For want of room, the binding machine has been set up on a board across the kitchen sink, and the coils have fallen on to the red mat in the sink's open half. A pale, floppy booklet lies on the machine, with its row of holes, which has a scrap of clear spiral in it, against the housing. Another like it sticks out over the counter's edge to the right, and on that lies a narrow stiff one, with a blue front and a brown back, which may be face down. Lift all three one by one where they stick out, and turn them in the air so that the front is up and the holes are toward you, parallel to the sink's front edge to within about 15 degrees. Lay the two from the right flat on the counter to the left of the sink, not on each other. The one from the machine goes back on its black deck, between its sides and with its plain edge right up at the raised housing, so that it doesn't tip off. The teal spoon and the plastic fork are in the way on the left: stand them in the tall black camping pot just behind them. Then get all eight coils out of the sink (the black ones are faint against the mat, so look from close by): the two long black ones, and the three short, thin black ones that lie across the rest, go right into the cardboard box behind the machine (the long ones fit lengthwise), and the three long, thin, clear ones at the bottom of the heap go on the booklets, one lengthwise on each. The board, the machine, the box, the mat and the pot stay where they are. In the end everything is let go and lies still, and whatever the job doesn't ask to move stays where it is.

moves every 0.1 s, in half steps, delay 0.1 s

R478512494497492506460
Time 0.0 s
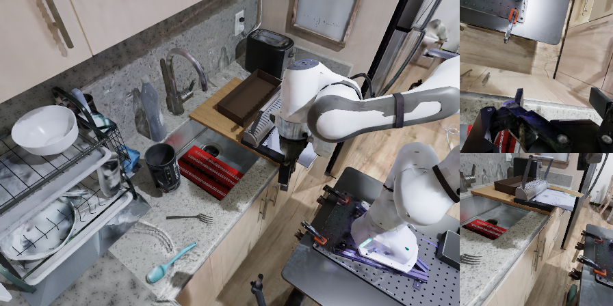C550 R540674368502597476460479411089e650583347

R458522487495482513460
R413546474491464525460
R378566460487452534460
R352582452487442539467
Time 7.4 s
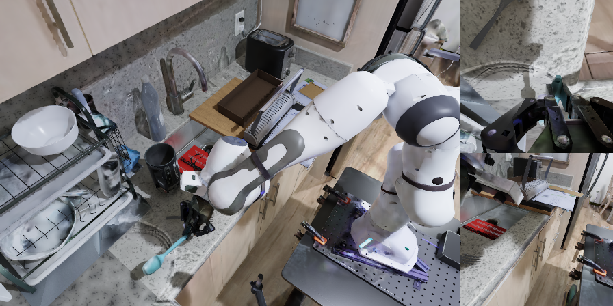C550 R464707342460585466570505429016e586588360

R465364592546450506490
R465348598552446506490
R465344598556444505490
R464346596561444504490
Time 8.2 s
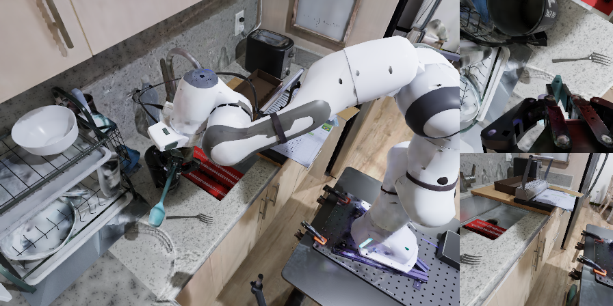C550 R454667374467594503594533488016e593585362

R440372605582440492490
R435382607587442490490
R427404609590444488490
R424424612590448485490
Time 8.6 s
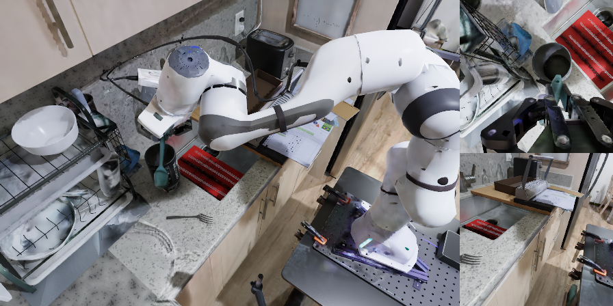C550 R448646392464587535592526528016e591586362

R430474589576458484490
R437516567559466487490
R451566532533476491490
R461600508517482495490
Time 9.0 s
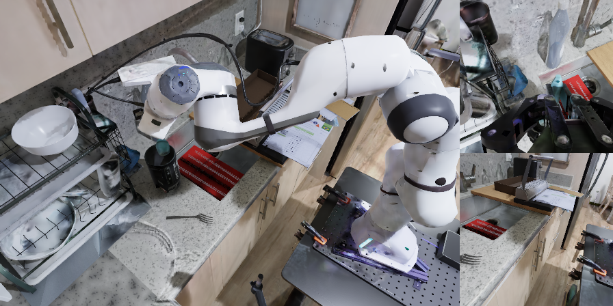C550 R441641408462571560586504550016e586588362

R475620493506488497490
R484628485500492500490
R489628483497494503490
R492626483496494504490
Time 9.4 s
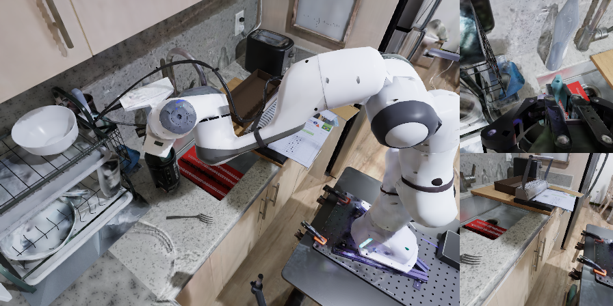C550 R438658410462568563584498554016e580592363

R494606484496496504490
R494588484496496504490
R492564483496496504490
R492550483496496504490
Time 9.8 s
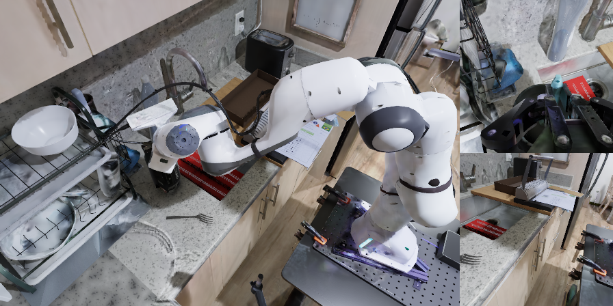C550 R438674410461568563584498554016e576595363

R494532481496496504519
R494520481496496504519
R492510483496496504519
R492508483496496504510
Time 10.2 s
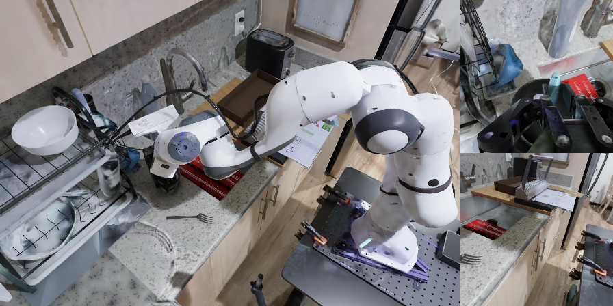C550 R438679410461568563584498555029e575596363

R494508484496496504500
R496508487
R499506490
R500502494
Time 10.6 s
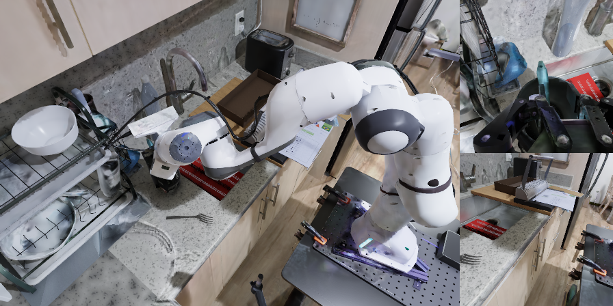C550 R438679408459568561583500556035e575596362

R500500497
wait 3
R510484488
R519468474
R533460450493514504500
